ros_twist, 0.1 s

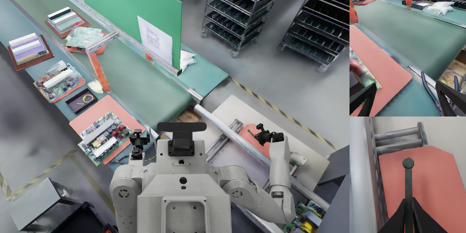R 428 -582 134, 46 31 -83, 56 -83 0, 11. L 436 253 178, 92 2 -39, 3 -100 2, 89. Camera -178 37 1458, 50 -2 -86, 0 -100 2

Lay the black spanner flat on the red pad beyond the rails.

right_twist: {linear: {x: 0.047, y: -0.035, z: -0.043}, angular: {x: -0.03, y: -0.08, z: 0.08}}
right_gripper: {position: 0.000}
left_twist: {linear: {x: 0.000, y: 0.000, z: 0.000}, angular: {x: 0.00, y: 0.00, z: 0.00}}
left_gripper: {position: 0.089}
